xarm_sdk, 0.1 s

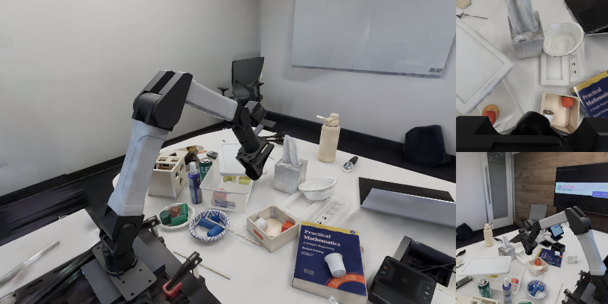R 483 -2 216, 51 -4 -86, -6 -100 1, 46. Camera -105 -469 663, 63 63 -44, 69 -72 -4
arm.set_servo_cartesian([483.1, -2.2, 215.6, 179.6, -30.4, -3.1])
arm.set_gripper_position(529)

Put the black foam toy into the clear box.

arm.set_servo_cartesian([497.7, 38.8, 241.8, 175.5, -34.7, 12.5])
arm.set_gripper_position(401)
